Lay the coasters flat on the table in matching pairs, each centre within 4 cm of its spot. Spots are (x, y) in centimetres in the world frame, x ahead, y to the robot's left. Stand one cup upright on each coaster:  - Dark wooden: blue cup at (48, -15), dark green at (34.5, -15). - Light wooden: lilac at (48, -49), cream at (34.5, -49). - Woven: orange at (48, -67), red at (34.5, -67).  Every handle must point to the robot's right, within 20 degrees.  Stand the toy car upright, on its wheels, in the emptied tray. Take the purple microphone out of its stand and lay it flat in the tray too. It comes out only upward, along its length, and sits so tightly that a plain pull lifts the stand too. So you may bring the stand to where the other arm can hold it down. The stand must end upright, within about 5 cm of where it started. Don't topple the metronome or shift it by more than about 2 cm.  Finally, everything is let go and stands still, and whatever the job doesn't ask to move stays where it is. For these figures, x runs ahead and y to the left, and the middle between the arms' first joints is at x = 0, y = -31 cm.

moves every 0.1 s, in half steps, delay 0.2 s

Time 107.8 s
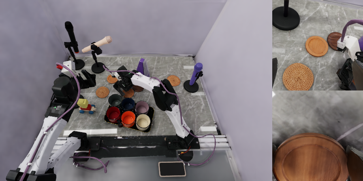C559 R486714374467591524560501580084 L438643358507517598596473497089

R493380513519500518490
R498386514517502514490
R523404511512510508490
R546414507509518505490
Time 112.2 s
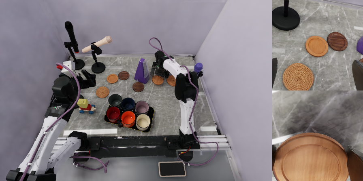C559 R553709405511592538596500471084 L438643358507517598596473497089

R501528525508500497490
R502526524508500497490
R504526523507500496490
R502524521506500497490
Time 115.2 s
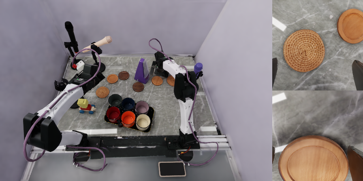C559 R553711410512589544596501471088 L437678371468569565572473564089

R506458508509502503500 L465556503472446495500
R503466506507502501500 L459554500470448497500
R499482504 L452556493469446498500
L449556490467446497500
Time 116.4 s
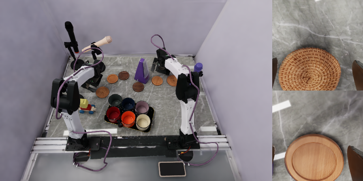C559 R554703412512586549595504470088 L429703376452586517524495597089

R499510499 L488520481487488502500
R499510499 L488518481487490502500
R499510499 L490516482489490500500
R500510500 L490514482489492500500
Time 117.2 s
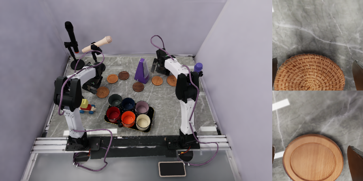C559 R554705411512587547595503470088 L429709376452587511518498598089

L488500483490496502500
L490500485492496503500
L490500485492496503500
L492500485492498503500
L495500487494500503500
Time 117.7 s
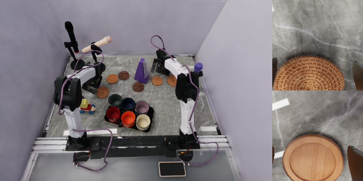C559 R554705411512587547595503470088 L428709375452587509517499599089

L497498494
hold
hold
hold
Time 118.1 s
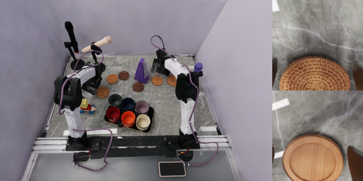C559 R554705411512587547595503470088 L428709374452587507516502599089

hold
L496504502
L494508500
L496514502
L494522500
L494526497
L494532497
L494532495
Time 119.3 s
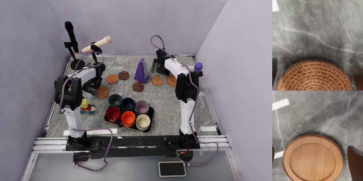C559 R554705411512587547595503470088 L428712374452587507516501599089

L494528495
L494522495
L494518495
L494516495
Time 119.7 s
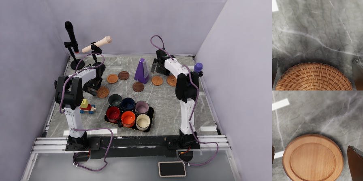C559 R554705411512587547595503470088 L428714374452587507516501599089

L494516495
L493516493
L494514495
L494514492
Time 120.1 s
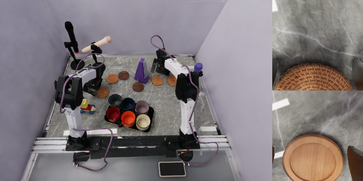C559 R554705411512587547595503470088 L428714375451587508516500599089

L497512489
L497512489
L497506489494500500495
L497500489494500500495
L525502485496500499495
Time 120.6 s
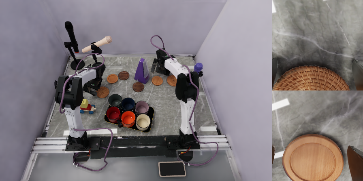C559 R554705411512587547595503470088 L428714375451587509516499599088

L555506483
L580506485
L597506487
L605506494495500490500
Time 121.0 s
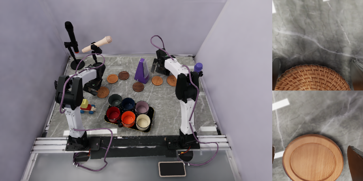C559 R554705411512587547595503470088 L430714374449586509516499599084

L603506495494500483500
L603508498491506472500
L608508502489514465500
L615508506486526465500
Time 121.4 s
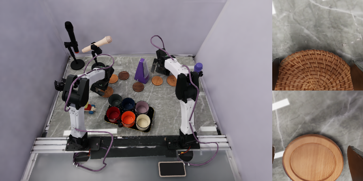C559 R554705411512587547595503470088 L443714375450586510519499598084

L621506512486538468500
L598506507488534475500
L591506503488530481500
L581504499490524488500
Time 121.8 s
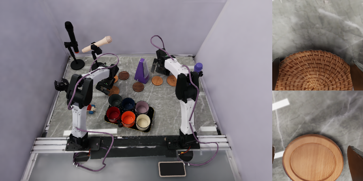C559 R554705411512587547595503470088 L455715378461591513530499595083

L581504502491522489500
L568504495490520490500
L559504490491510492500
L552504488491504492500
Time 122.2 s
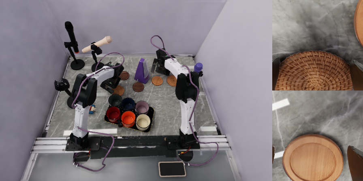C559 R554705411512587547595503470088 L463715380465592515539499592083

L552504488493498490500
L551504487491496492500
L546504486491494492500
L546504486493494493500
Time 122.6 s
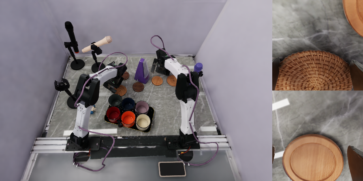C559 R554705411512587547595503470088 L467715380465592515539499592083

L543504483493494493500
L542504482493494493500
L536504482494496492500
L531504485493498490500
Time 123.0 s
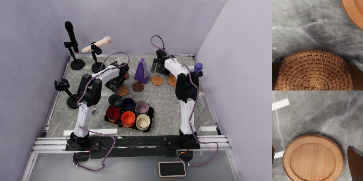C559 R554705411512587547595503470088 L470715380464592515537499593083

L528504485493500490500
L528504485493500490500
L528504485493500490500
L528504485493500490500
L525504485493500493500
L519504488494500495500
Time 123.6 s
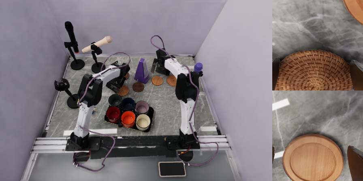C559 R554705411512587547595503470088 L471715380465593514536499593083

L511504491
L501504493
L500502494
L498502496
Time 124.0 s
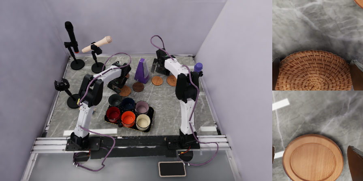C559 R554705411512587547595503470088 L474715379468594513535499594083

L498502496
L498502496
L498502496
L498502496
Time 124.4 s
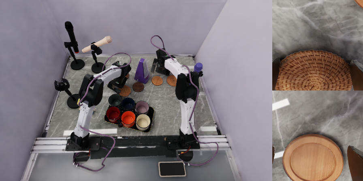C559 R554705411512587547595503470088 L474715379468594512535500594083

L498502496
L497502497
L498502496
L498502496
L498502496
R500500500500500500469 L496500499499500501506
R500500500500500500469 L496496502499500501506
R497474486500494500478 L492492503
R492448471501490501500 L489488509503498500500
R490428458501488501500 L485484510
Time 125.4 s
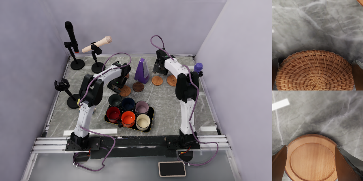C559 R554705411512587547595503470058 L474715379467594511535501594088

R482408437500480500500 L481444512514496494500
R472410416496472499500 L479402513521494489500
R450428398491462497500 L465366514522504491500
R431444389487456496500 L450334521524514492500
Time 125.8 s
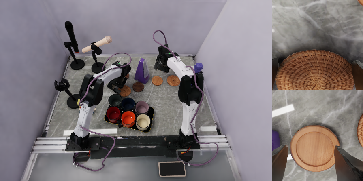C559 R554688408509583555596507473058 L474714377468594510535502594088

R446478414486464495500 L454356526524514495500
R444498425486464495500 L450376524521520498500
R445512432484464493500 L453396521521526501500
R440516430486464492500 L451402517521532501500
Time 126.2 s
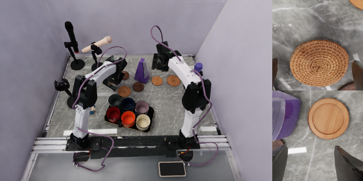C559 R544675397500582558599508490058 L469699378472595515540497592088

R421512432489460495500 L445398517524534501500
R414508436491458495500 L442398515526536502500
R418510445493458496500 L445408515526534505500
R416520452493460493500 L448412517526536505500
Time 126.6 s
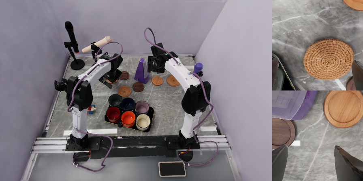C559 R533674390492583556600506505058 L463691377474595519554498584088

R412524459494460495500 L450416519528536505500
R413524468496462496500 L448416520528536505500
R407530479497462497500 L447410519531534505500
R404538492498464496500 L447404519534536505500
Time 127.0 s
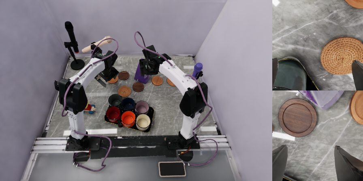C559 R520674384483583554597505523058 L457685375476594524568498574088

R404550498498466496500 L448406517534534505500
R400562505498466496500 L447402516534534505500
R400564510500468497500 L445400517536536506500
R403558516503470497500 L447404516536534506500
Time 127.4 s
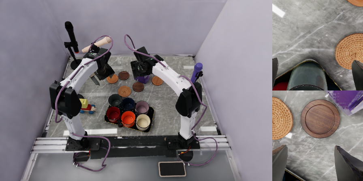C559 R508675382476582552593504536058 L451677374480592532579496561088

R404562520504472498500 L445404512536534506500
R404568520504472498500 L445402512536536506500
R407570520504472498500 L448404512536534506500
R410580520504474498500 L448406512537534507500
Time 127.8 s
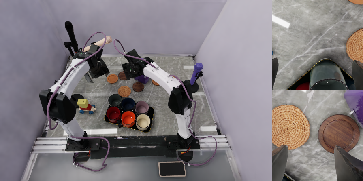C559 R495680385470581551588503547058 L444669372484590540588494547088

R413586520504474498500 L447408510537534507500
R417586518504476501500 L449410510538534509500
R424590517504478501500 L449410510538534509500
R434590515504480501500 L454414511540532510500
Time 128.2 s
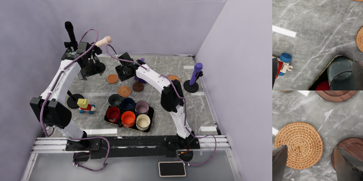C559 R484689388466579550584501555058 L437661371490588547595494532088

R442584512504482501500 L459420514538528509500
R447574510504484501500 L464426515538522509500
R458560507504488501500 L472434518536516506500
R466552504503488500500 L474436516534514507500
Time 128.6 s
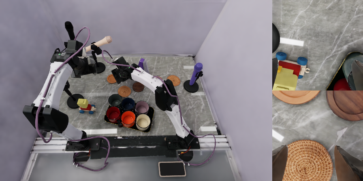C559 R477698390463578550581501559058 L432656369495585553598495518088

R473548499501490501500 L474434516537514507500
R480550498500490500500 L471432517537512507500
R481556494499492499500 L472430515537512507500
R484566491496490496500 L474430516537510507500
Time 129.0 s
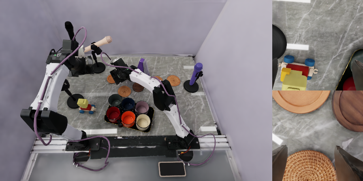C559 R475699391460576552580501560058 L430654368498583555599496510088

R488572486494492495500 L475432518537510507500
R490578485493490493500 L475432518537508507500
R491578483493492493500 L475434518536506506500
R492576482493492493500 L479440519534504505500
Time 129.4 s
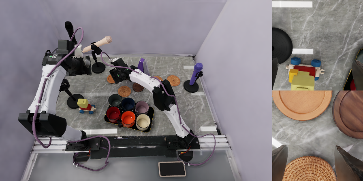C559 R474699392459574553580501560058 L428652368500582558600497504088

R494572483493492493500 L484444520531502505500
R494568483491492492500 L487446520531500505500
R494564483493492493500 L487446520530498503500
R494562483493492493500 L487446520531496502500
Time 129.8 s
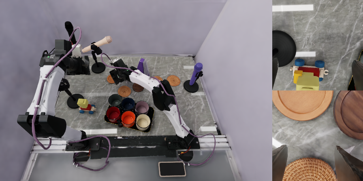C559 R473700392459574553580501561058 L427651368501581559600498501088

R494560483493492493500 L488450519528496502500
R494556483493492493500 L489460520523498502500
R497544486494494495500 L495476520517498502500
R498520493 L496492519509498503500
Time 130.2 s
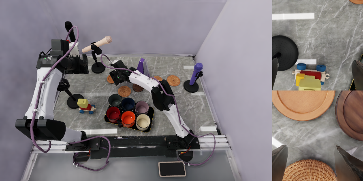C559 R473705391460576551578500562058 L426645368500575567600498501088

L498500514
R497486506 L497502506
R500486506 L500504503
R502488504 L500506500
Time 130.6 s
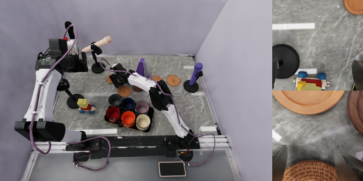C559 R473710389460578548577500564058 L425643370500571570600499501088

R502488504 L500506500
R503488503 L500506500
R501490501 L500506500
R501490501 L500506500
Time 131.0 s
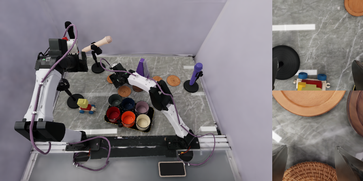C559 R472710389460578548577500564058 L425643371499571570600499502088

R501490501 L499504499
R501490501 L500504497
R501490501
R501490501
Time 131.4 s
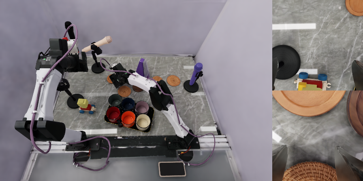C559 R472710389460578548577500564058 L425644371499572570600499502088

R501490501
R501490501
R500492500
R500492500
R500492500
R501492501
R500496500
hold
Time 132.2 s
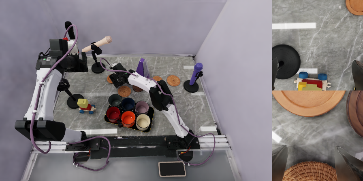C559 R472708390459577549577501564058 L425644371499572569600499502088

hold
R501512499
R501518499
R504524498
R501524499
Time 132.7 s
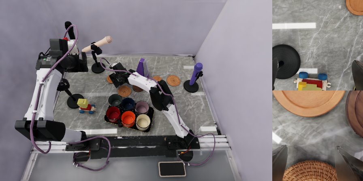C559 R473709389459578548577500564058 L425644371499572569600499502088

R500520500
R499514501
R500510500
R503506497
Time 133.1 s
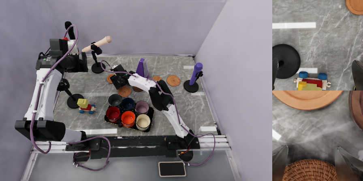C559 R474713388461579547577500564058 L425644371499572569600499502088

R509502487500500500500
R519502477497500497500
R526504467490498490500
R531506458484496485500
